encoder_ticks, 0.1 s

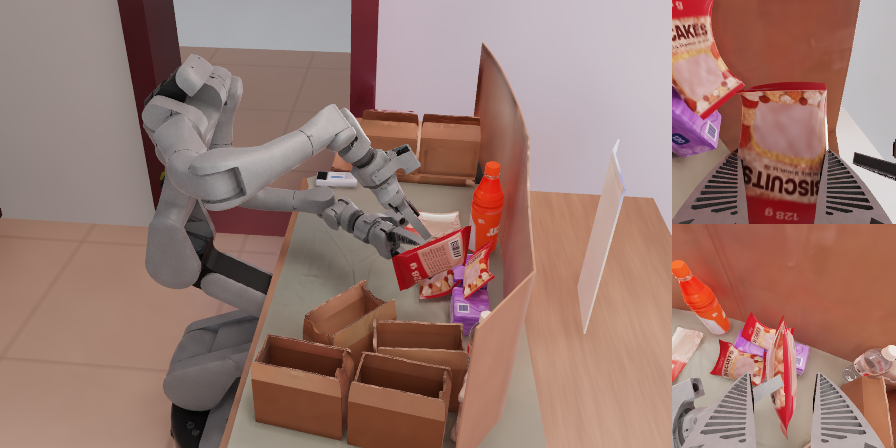R joints 48 -68 -106 -120 144 -45 -52, 578 -172 320, 57 16 -81, 28 -96 1, 84. L joints 74 -12 8 -96 -63 36 -10, 603 -151 197, 72 -69 7, -22 -13 97, 106. Camera 510 -1555 1256, -8 82 -56, 100 10 0
2599,1279,841,684,3683,1537,1452,84,2884,1911,2139,958,1333,2452,1938,106

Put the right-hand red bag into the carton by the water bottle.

2601,1280,838,686,3686,1538,1453,85,2884,1911,2136,958,1332,2453,1936,100
